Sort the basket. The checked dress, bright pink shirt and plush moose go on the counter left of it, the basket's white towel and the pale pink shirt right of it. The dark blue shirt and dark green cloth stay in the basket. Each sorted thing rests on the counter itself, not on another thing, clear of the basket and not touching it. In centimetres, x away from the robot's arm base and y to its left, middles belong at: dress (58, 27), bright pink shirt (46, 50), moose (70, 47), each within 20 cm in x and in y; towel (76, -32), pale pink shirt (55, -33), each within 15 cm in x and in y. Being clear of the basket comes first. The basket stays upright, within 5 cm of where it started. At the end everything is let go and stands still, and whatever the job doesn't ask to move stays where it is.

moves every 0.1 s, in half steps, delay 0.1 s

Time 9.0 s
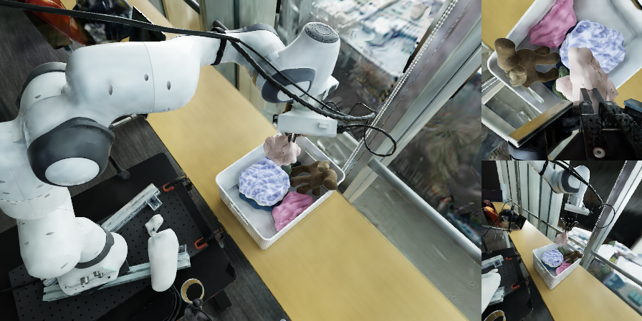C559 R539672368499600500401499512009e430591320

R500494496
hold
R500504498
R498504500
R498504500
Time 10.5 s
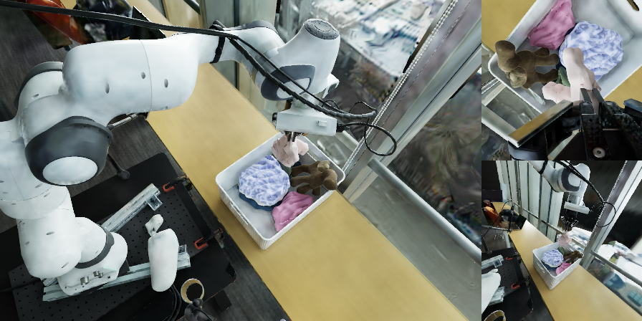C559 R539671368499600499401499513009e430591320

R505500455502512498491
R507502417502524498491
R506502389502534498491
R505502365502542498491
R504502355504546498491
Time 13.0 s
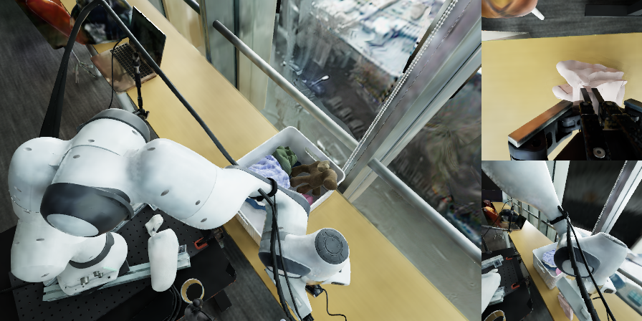C559 R545729279499600497444502583008e447601304

R562598439508498497491
R561602437508498497491
R560594441508498497491
R556586447508498497491
R549560468508498495522
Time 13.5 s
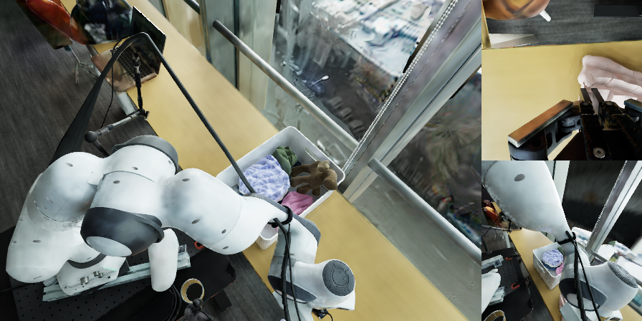C559 R550744267498600497444501583008e456613299

R539540488508498495522
R532522500508498495521
R527514507508498495512
R523510507508498497500
R519512506508498497500
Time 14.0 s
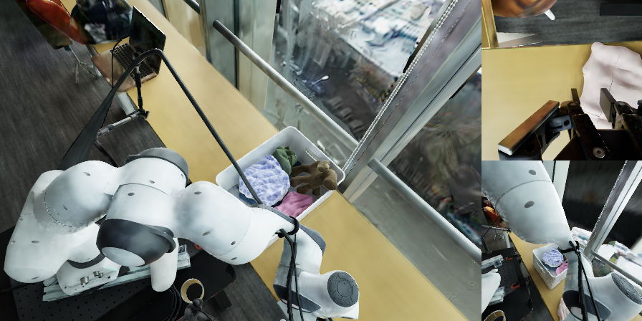C559 R554748263499600497444502583031e460619297

R513514505506498497500
R508512501
R504508500
hold
hold
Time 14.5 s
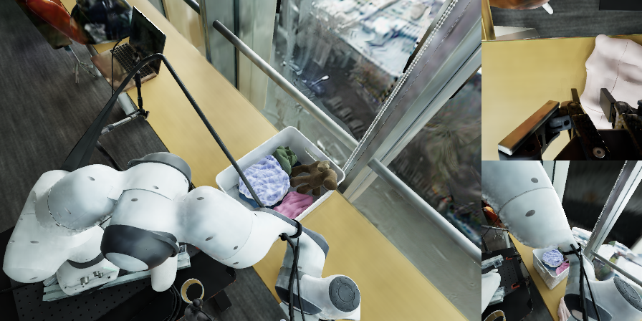C559 R556750264500600500443500582031e461620296

R498496502
R498496502
R496496500
R496498500
R496498500
R496498500
R496498500
R496496500
R496498500
R496498500
R496498500
R496498500
R496498500
R496498500
R496498500
R496496500
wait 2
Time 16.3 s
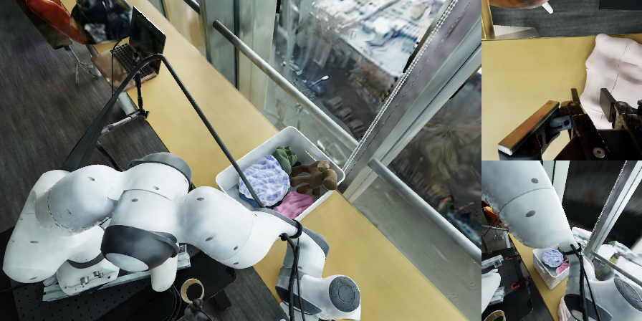C559 R556750264500600500443500582031e461620295

hold
hold
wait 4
R502480498
R502456498
R500416500
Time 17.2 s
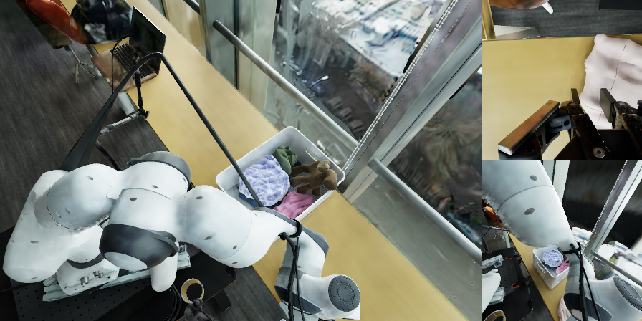C559 R556749264501600500443501582031e460619296

R496384500
R489350507
R483330512
R476326535501502506500
R470332556501504506500
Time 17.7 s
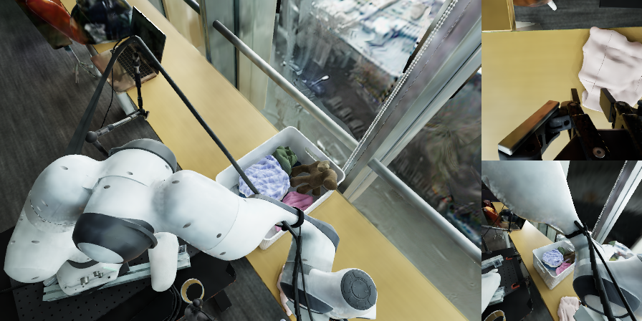C559 R558723265503600501442501581031e453608298

R464360593499496506500
R459388619497488506500
R456428644497482506500
R455458658497480506500
R454482664496482504500
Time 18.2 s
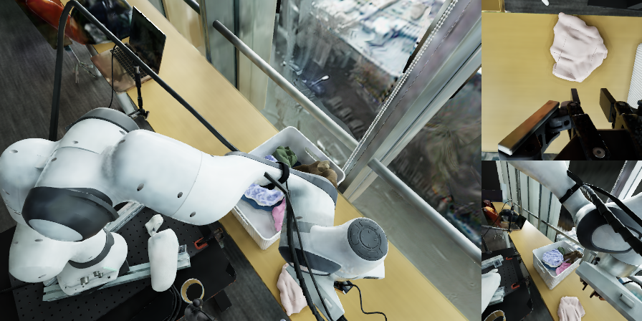C559 R555703284502600502436500577031e442597303

R456494662496482504500
R460498660496484502500
R465496657496484500500
R471498654494484499500
R473500654494482499500
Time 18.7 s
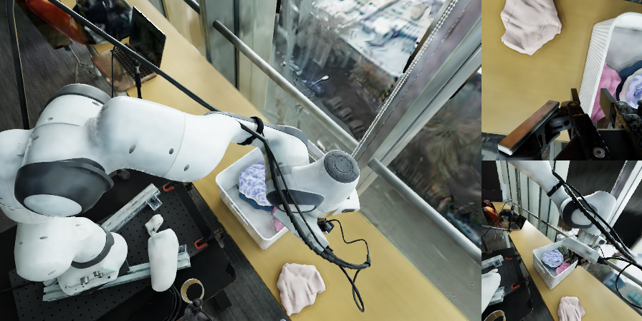C559 R546702321499600502425498566031e436593311

R477516650496480498500
R480534645496480498500
R487562620496486496500
R495588597496492496500
R505614564496498498500
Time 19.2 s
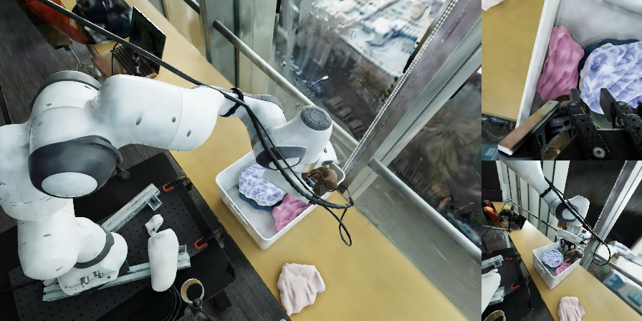C559 R540708349500600502416498555031e435594318

R513628541
R518620518496504498500
R521604508496504498500
R521568504
R521534504
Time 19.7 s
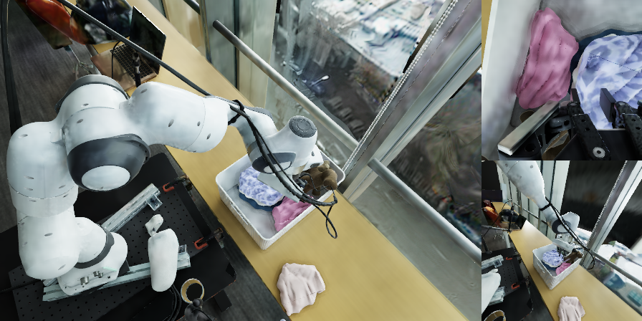C559 R538728354499600501416499554031e441600323

R521512506
R521500506
R521500506
R519500506
R519502504
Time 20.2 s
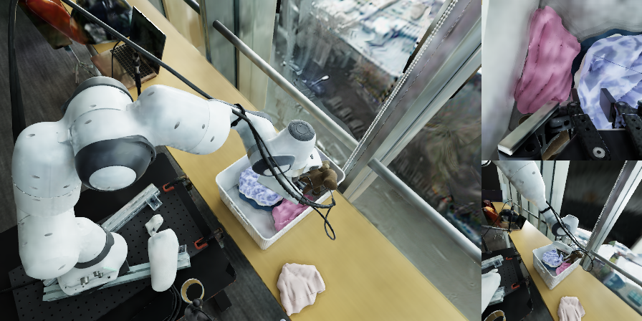C559 R539729354500600501416500554031e443601323

R514506502
R510508499
R504508498
R502504496
hold
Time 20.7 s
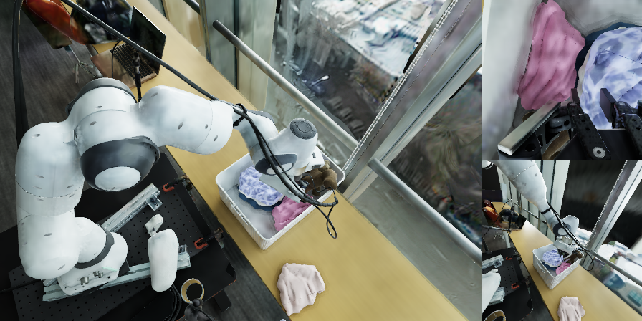C559 R541730355501600500417501555031e444602324

R496496498
R494494499
R494496501
R494496501
R496496498
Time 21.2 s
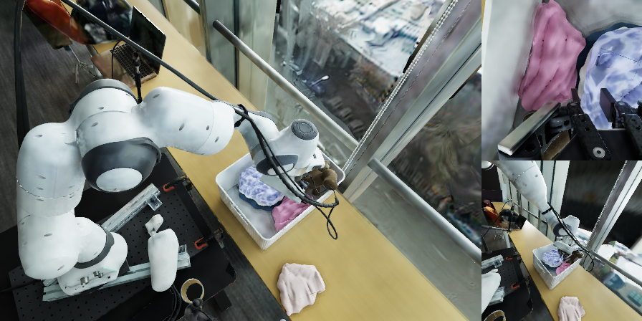C559 R541730355500600500417500555031e444603323

R496496498
R498496498
R498496498
R498496498
R498496498
R498496498
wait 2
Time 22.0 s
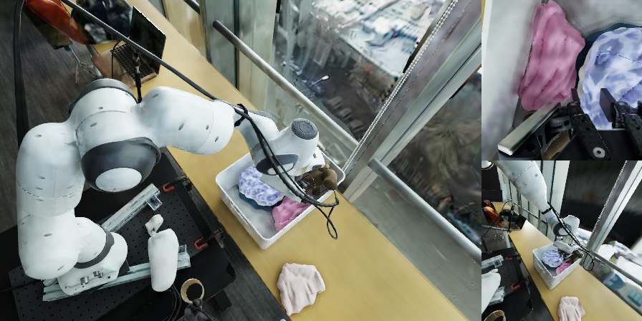C559 R541729355500600500417500555031e444603323

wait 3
R496508498
R494514501
R494516501
R496518504
R499522506
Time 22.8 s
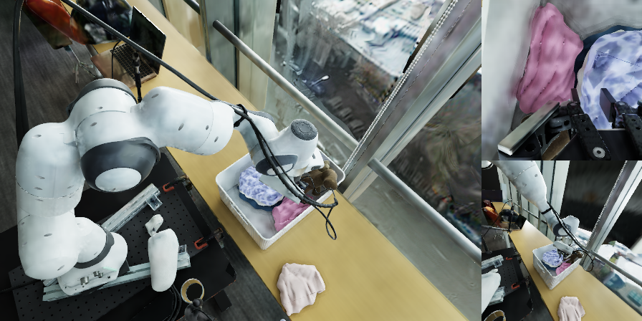C559 R540730354499600500417499555031e444603323

R501520506
R503524508
R507528509
R509532509
R511536511
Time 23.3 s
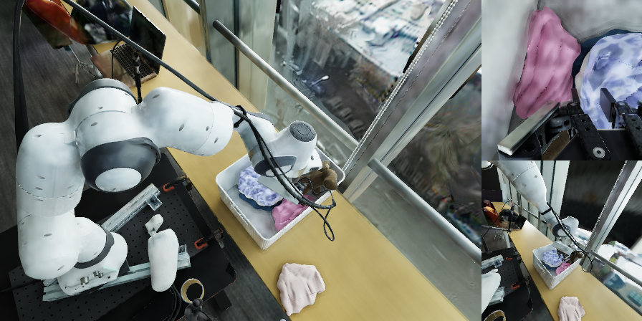C559 R539732354498600499417499555031e444603323

R511538511
R511538511
R509540511
R500500500500500500500
R500500500
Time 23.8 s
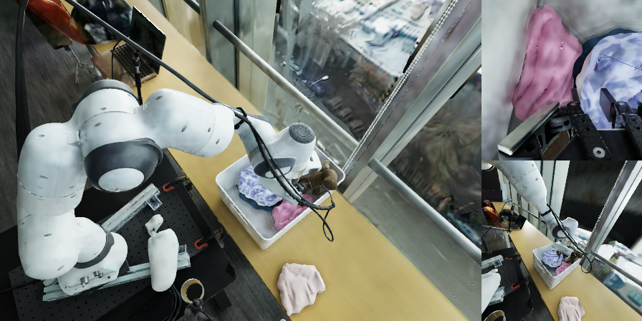C559 R539733354499600499417499555031e445603324

hold
hold
R500506500
R500510500
R500510500500500500469
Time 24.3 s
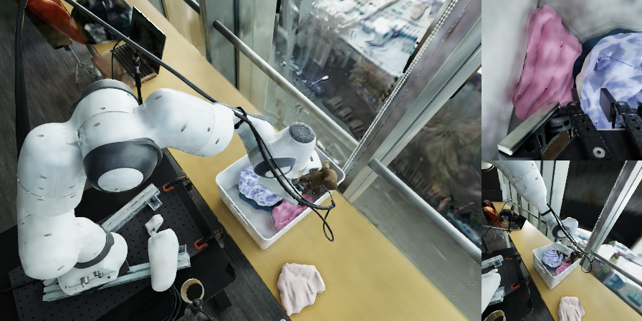C559 R539733354499600499417499555031e445603324

R500510500500500500469
R500510500500500500473
R500510500500500500482
R500510502500500500490
R500510502500500500491
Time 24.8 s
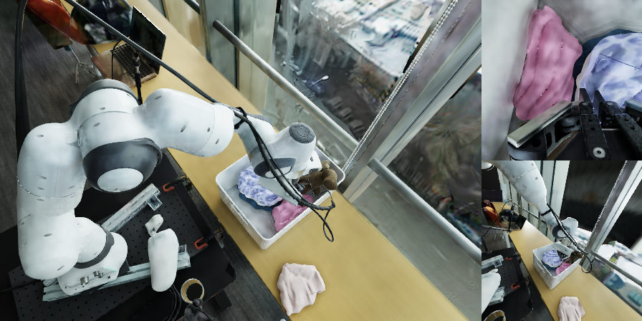C559 R539733354498600499417499556010e445603324

R500510502500500500491
R502510502
R502508504
R502506504
R502506504
R485472496
R466438488
R452400483
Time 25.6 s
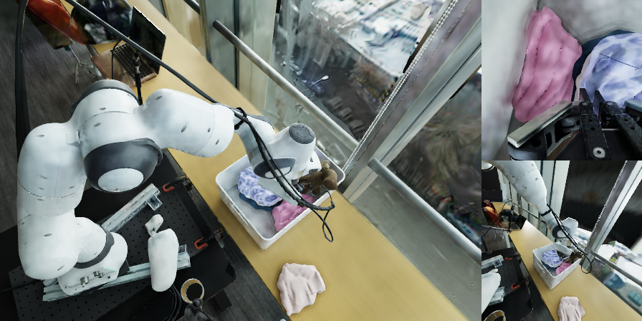C559 R538733353498600499417499556010e443601323

R437368479
R435340481
R446368484
R452366487
R459366491
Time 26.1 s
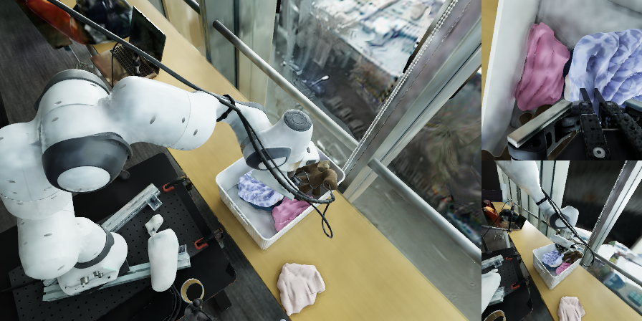C559 R532714352498600500416499555009e433593319

R463354494
R468340498
R472332499
R476330501
R478334502
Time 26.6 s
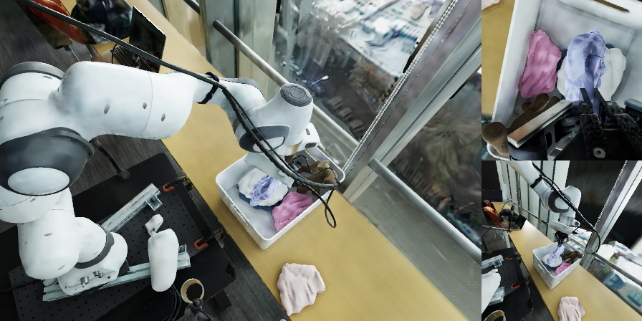C559 R528694352498600500416498554009e424586315

R484376502
R488418499
R490454499
R494472497
R496476498
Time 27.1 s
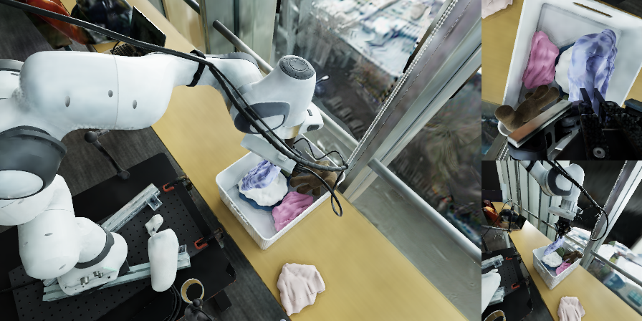C559 R526679353498600500416499555009e418583312

R496474498
R498474498
R498478498
R496484498
R496492498
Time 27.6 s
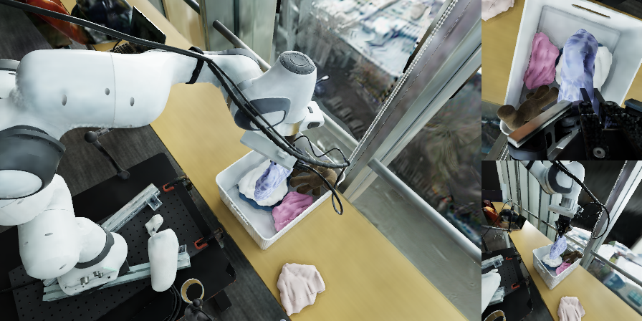C559 R526676353498600499417499556009e418583312

hold
hold
R500504498
R500504498
R500504500
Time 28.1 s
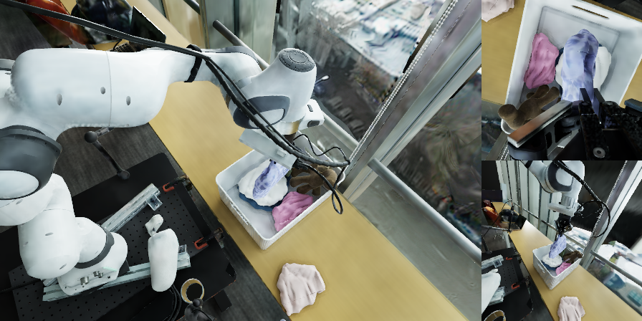C559 R526675352498600499417499556009e417583312

R500504500
R498504502
R500504502
R500504502
hold
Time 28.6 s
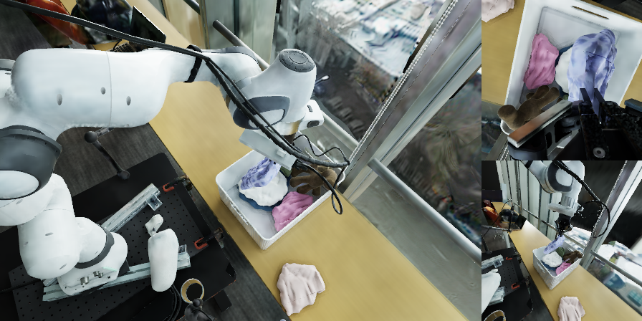C559 R526676352498600499417499556009e417583312

hold
hold
hold
R496500521500508500491
R489500542500518498491
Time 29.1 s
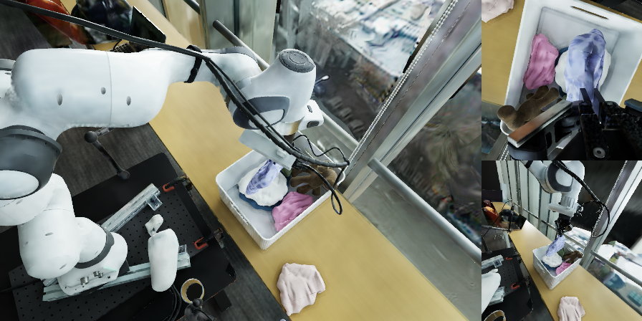C559 R525676353498600499417499556009e417583312

R477500579500534498491
R468500608500544498491
R464498631500554498491
R464498641500560498491
R468496644500562498491
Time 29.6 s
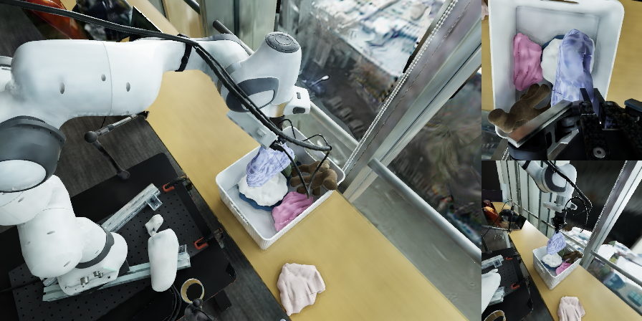C559 R518676371498600500435499576009e416583316

R472498646500564498491
R474498646500566500491
R474498646498566500491
R474498644498566500491
R472498644498566502491
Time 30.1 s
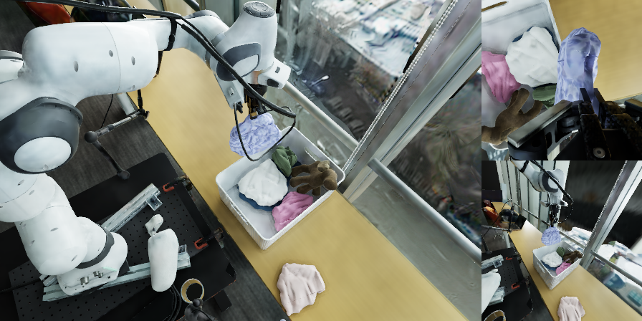C559 R510675396500600501467499594009e417585322

R470500644498568502491
R472504644498568502491
R475512638496570502491
R480520629496572502491
R489534618496570504491
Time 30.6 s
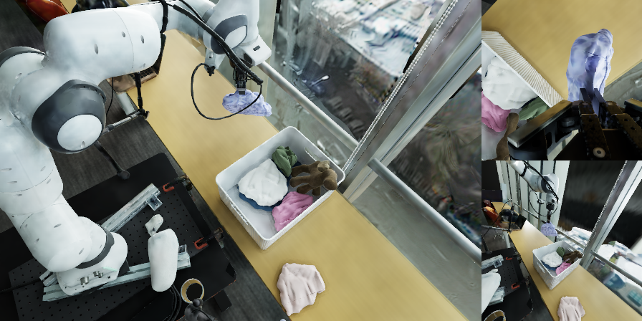C559 R501676424501600502513498599009e421592335

R494546609496568502491
R505576598496562502491
R512600591498556502491
R524626568498550502491
R536642548500546502491
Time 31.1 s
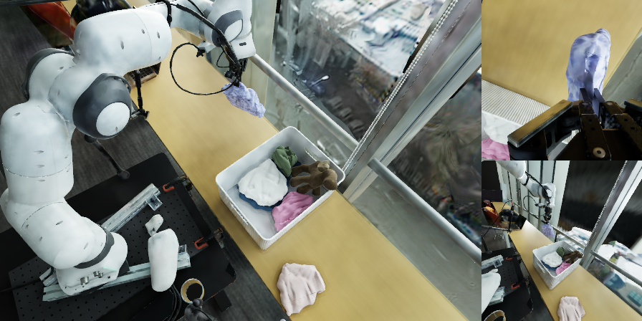C559 R499690441501600500549500587009e426602347

R535650524500546502491
R527650509502546502491
R508636495504538504491
R486622483504530504491
R464604468504520504491
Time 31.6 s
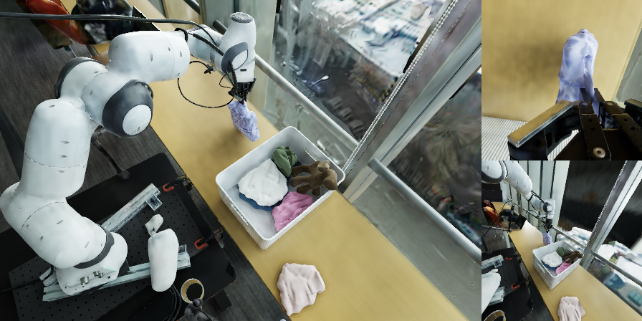C559 R504717442502600499568500573009e430612354

R449594455505512506491
R433584445503508506491
R426574434503506506491
R419562427502506504491
R415556421502506504491
